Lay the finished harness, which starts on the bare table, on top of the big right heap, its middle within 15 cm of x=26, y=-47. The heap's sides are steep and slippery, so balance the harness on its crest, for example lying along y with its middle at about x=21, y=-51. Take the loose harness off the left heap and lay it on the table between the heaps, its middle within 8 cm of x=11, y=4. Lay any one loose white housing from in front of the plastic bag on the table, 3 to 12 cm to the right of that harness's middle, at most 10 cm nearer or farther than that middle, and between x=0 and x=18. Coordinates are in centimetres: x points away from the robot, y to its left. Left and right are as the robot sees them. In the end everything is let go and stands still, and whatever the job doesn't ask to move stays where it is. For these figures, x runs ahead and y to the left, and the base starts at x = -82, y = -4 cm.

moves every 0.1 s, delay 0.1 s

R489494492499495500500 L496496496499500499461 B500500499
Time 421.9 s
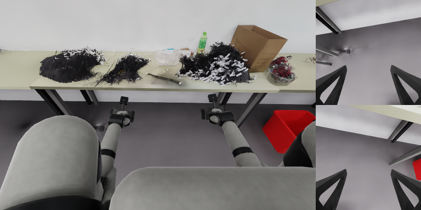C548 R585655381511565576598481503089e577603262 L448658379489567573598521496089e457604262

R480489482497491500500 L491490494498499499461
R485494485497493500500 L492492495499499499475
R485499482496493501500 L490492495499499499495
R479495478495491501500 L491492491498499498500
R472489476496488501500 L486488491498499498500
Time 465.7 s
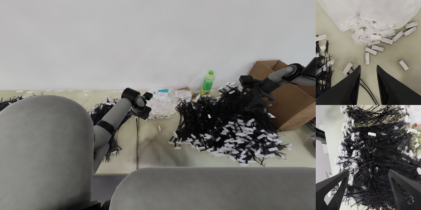C546 R598606353463593505513500599079e618526265 L482649371518593532588499453032e446588283

L497501500
L497501500
L497501500
hold
hold
hold
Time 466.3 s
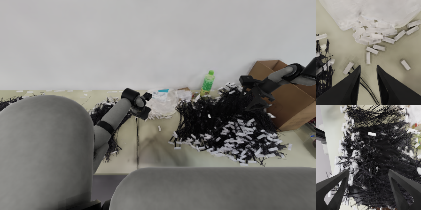C546 R598606353463593505513500599079e618526265 L482650371518593532588499453032e446588283

hold
L501507503
L502513504
L504513504500499501500
L507508505
L505505505
L502504504
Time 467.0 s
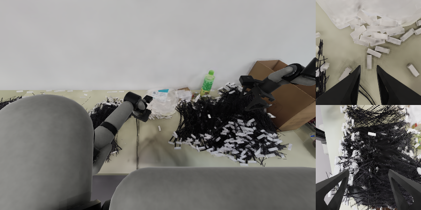C546 R598606353463593505513500599079e618526265 L482656372516593532588500453032e448588284

L502504503
L504504502
L504504501
L503504501
L503502501
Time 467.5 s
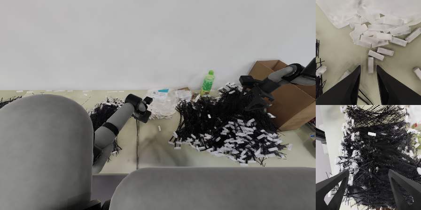C546 R598606353463593505513500599079e618526265 L481660373516593532589501454032e449588285

L503499500
L503498500500500499494
L503498501500500499494
L503498501500500500488
L503498501500500500488
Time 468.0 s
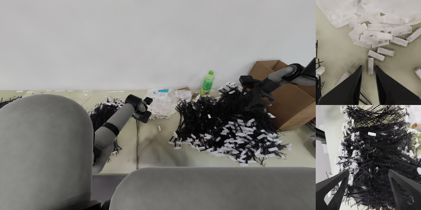C546 R598606353463593505513500599079e618526265 L482660373516593532589501454024e449588285

L501498501500500500488
L499498500500500500490
L499499500500500500492
L500499500500500500494
L500499500500500500495
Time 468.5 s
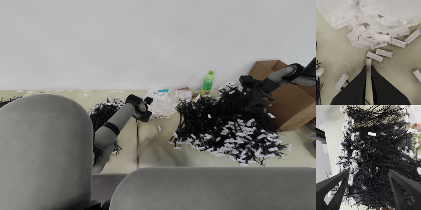C546 R598606353463593505513500599079e618526265 L482660373517593532589500453009e450588285

L500499500500500500495
L500499500500500500504
hold
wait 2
L500484499
L500469498
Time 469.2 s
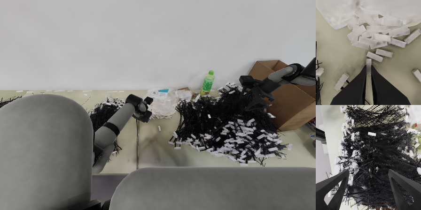C546 R598606353463593505513500599079e618526265 L483659373517593532588500453009e449589284

L503472487
L501484474
L503497463
L503504460
L503502463
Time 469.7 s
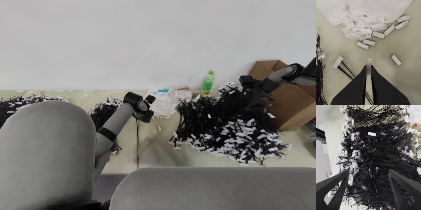C546 R598606353463593505513500599079e618526265 L486649363517593533588501452009e446593277

L505501463
L502503476
L501503476
L501499472
L505501466
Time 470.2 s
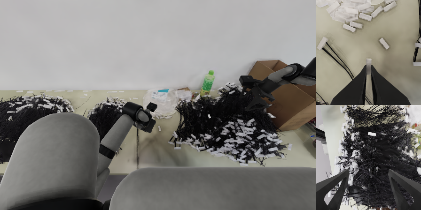C546 R598606353463593505513500599079e618526265 L489649349517593534588501453009e446599265

L501504477
L499508486
L498510490
L500511488
L500508491e505504488
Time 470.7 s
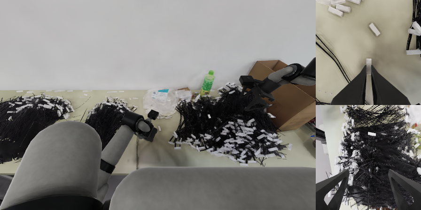C546 R598606353463593505513500599079e618526265 L490652339517593532588500453009e446602257

L500506497e506504492
L502507498
L502507499
L501508498
L501505498
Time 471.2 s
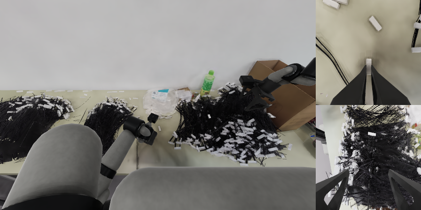C546 R598606353463593505513500599079e618526265 L490656338516593533588501453009e447603254

L501505499
L501507499
L501507498
L501503498
L501501498
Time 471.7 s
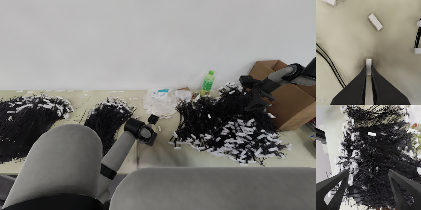C546 R598606353463593505513500599079e618526265 L490658338516593533588501453009e447603254

hold
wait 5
L500500500500500500521
L500500500500500500521
L500500500500500500514
hold
